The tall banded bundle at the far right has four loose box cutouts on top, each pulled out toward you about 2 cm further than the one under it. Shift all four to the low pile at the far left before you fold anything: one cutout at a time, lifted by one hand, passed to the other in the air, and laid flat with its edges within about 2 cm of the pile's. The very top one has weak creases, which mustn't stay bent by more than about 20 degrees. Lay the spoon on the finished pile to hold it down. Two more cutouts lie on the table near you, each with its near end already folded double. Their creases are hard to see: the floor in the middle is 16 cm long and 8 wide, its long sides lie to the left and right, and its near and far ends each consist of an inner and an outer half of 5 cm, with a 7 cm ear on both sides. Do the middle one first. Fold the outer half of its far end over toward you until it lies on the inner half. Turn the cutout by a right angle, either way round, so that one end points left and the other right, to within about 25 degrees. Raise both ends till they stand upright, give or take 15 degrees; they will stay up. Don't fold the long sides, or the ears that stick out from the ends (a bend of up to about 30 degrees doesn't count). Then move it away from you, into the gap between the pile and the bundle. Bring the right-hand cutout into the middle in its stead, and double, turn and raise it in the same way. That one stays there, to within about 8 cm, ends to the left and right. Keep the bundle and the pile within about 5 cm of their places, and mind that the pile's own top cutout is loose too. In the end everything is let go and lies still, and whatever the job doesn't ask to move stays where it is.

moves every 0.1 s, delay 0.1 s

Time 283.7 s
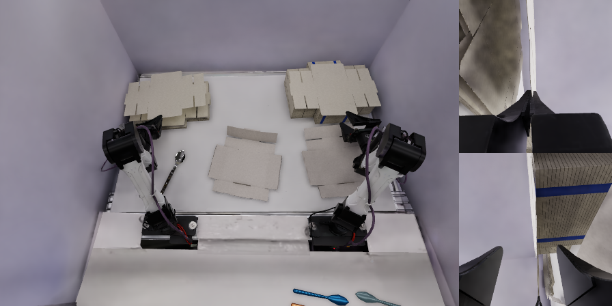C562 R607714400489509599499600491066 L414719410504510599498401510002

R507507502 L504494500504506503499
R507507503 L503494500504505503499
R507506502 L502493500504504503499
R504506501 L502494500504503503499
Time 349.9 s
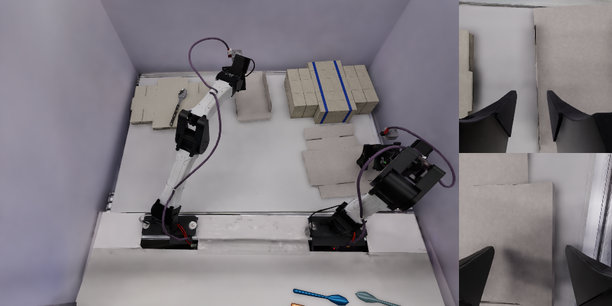C562 R629735361489571570599505510086 L495717449492564576600503508039

R463502498498505501500 L501504501
R451504498498506503500
R446504498498508503500 L501497501
R443505497498509503500 L501496501
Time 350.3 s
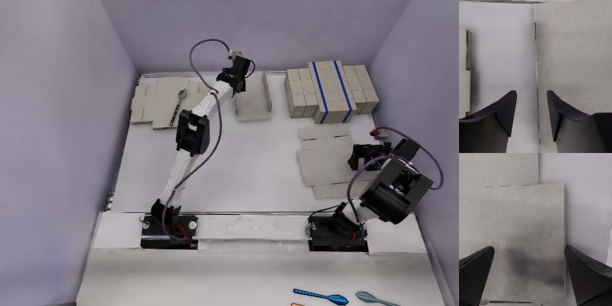C562 R618735361491571570599503510086 L495719449492565575600503508039

R442505498497510503500 L501496501
R444505498498510503500 L500498500
R446505499498512503500
R448505499499512502500
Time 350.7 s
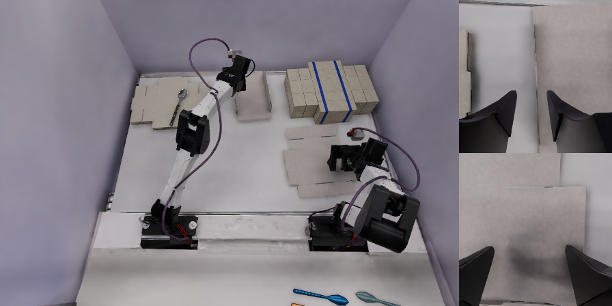C562 R597735360490571570599504511086 L495718449492565576600503508039

R449503501500513502500
R449503503501513501500
R450502504501513501500
R449502505501513501500 L501498499501500500500
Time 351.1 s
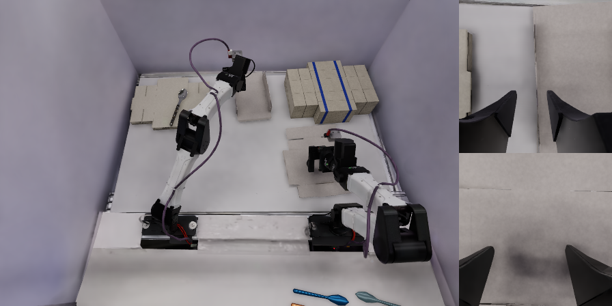C562 R576735359487571569599506513086 L495718449492565576600503508039

R449502506501512501500 L501496499502500499500
R447497509503512501500 L502493491
R444492512505510502500 L502488484504499498500
R443492510505509502500 L505478469505501497500
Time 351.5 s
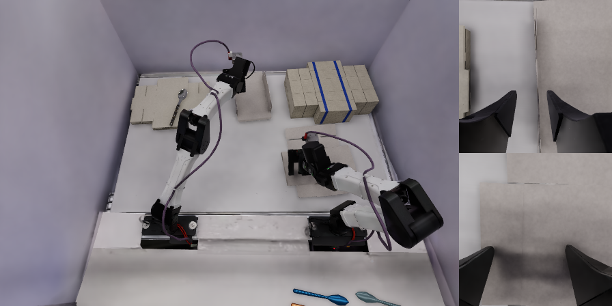C562 R558738357488574566599505513086 L494722447491567574600505508039

R446494508504508502500 L511460461509503495500
R453495508504508501500 L517451451511506493494
R460496506503507500500 L525453443511510492494
R471498504503506499500 L525466436508511493490
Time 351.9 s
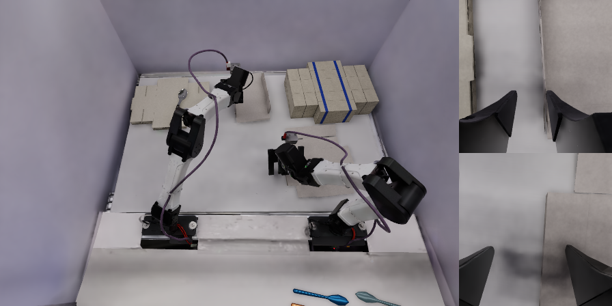C562 R539736357486573567599507514086 L492722433493569572600505505036

R479500502502504497500 L523479432505512494495
R497497502501504496500 L521487431503512495491
R509494503501503495500 L519490429502512495495
R512478504504502498500 L519489429502512494491
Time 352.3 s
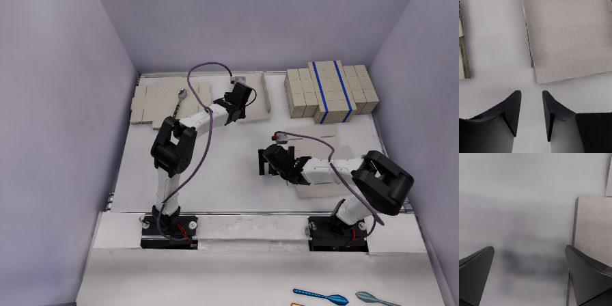C562 R532736357485573567599507514086 L497718410503569573600504493026

R508461504508499502500 L518488428503512494494
R496454508509489504500 L518489428502511494491
R486456511508479503500 L517491427502511494494
R477473517503467498500 L515494428501510495492
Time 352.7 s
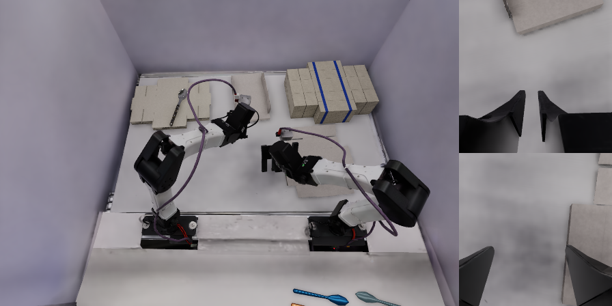C562 R532725358478567571598512519086 L501717387514569571598501480016

R468484522500457495500 L512497427501510495495
R464491525499452494500 L511497429501509496494
R463496524498450493500 L509498429501508496500
R465498521497449493500 L509501437501507496492
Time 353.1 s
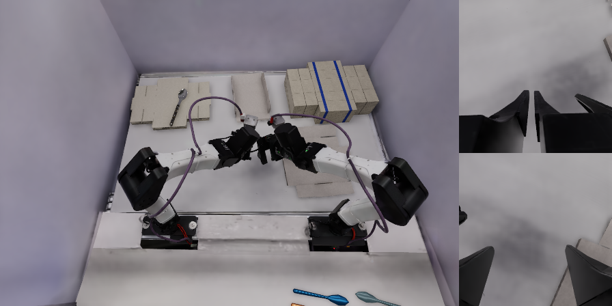C562 R526719366458568560586511549086 L507716364527569567594496466007

R467498519496449493500 L507508444501507497495
R469498517495449493500 L503520461501504499500
R472501514493450493500 L501529475501502500500
R474503511491450493500 L499533489501500500500
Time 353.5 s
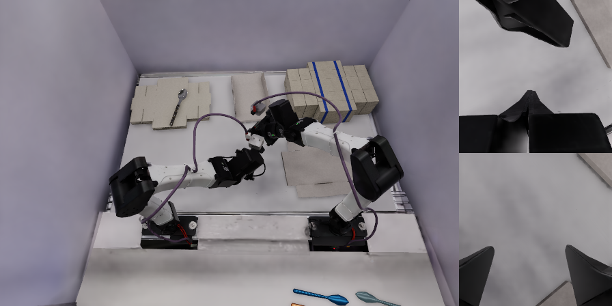C562 R516716376440572535558508581086 L511719347536569563590494456000

R477503508490451493500 L499536497501499501500
R479504507489453494500 L497532498501499502500
R481505505488456495500 L495526498501499503500
R485513503488464496500 L496514498
